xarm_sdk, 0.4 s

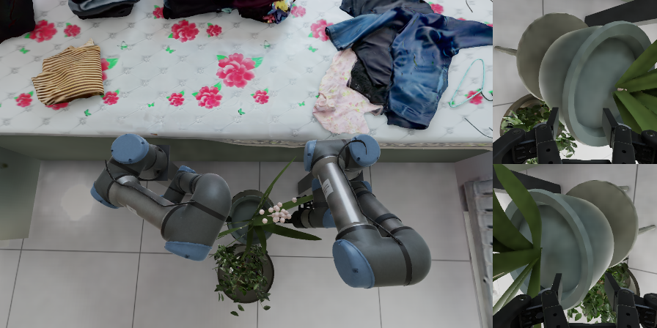R -235 -158 -136, 1 54 -84, 0 -84 -54, 50. L -235 100 -136, 0 -55 -84, 0 -84 55, 50. Camera -276 8 1126, 24 -1 -97, 0 -100 1
right.set_servo_cartesian([-235.3, -157.8, -135.6, -147.2, -0.4, -0.1])
right.set_gripper_position(484)
left.set_servo_cartesian([-235.1, 99.7, -135.7, 146.9, -0.1, -0.1])
left.set_gripper_position(489)

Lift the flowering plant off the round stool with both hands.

right.set_servo_cartesian([-234.4, -149.3, -153.5, -147.1, -0.4, -0.1])
right.set_gripper_position(481)
left.set_servo_cartesian([-233.7, 95.7, -153.7, 146.7, 0.0, -0.2])
left.set_gripper_position(487)
